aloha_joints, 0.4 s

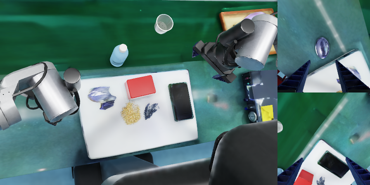R joints -59 -74 54 -117 -74 86 19, 340 -275 135, 11 -14 -98, -77 -64 0, 103. L joints -47 70 -63 -124 66 74 -36, 256 220 43, 0 0 -100, 86 -51 0, 63. Camera 168 185 850, 13 -27 -95, -13 -96 26
[-0.826, 1.224, -1.098, -2.157, 1.145, 1.300, -0.626, 0.61, -1.035, -1.286, 0.947, -2.043, -1.292, 1.508, 0.326, 1.00]

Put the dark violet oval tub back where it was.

[-0.795, 1.210, -1.115, -2.109, 1.114, 1.263, -0.602, 0.62, -1.035, -1.286, 0.947, -2.043, -1.292, 1.508, 0.326, 1.00]
